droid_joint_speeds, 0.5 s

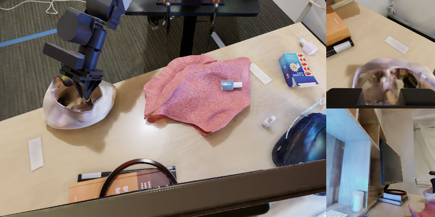R joints -32 158 152 -33 -3 -4, 575 -360 89, 69 -38 -62, -47 -88 2, 12. Camera 892 -129 622, -46 0 -89, 0 100 0

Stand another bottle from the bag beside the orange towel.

[0.00, -0.12, -0.13, 0.04, -0.01, 0.01, 0.91]
